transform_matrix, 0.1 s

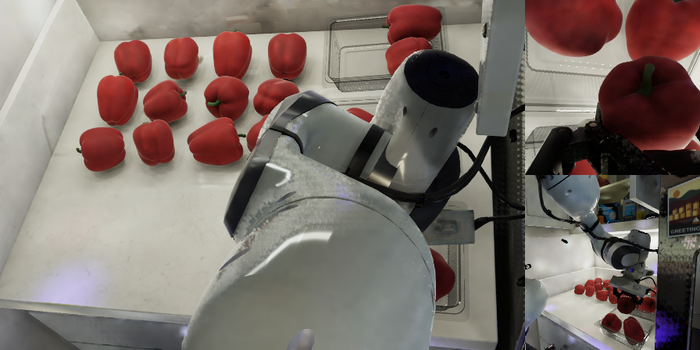R 405 -191 117, 20 23 -95, -7 97 22, 74. Camera -34 -200 848, 57 18 -80, 1 -98 -21
matrix: -0.978 -0.067 0.199 0.405 -0.020 0.972 0.232 -0.191 -0.209 0.223 -0.952 0.117; gripper: 0.074

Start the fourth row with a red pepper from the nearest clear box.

matrix: -0.978 -0.068 0.199 0.406 -0.020 0.973 0.232 -0.189 -0.209 0.222 -0.952 0.118; gripper: 0.034
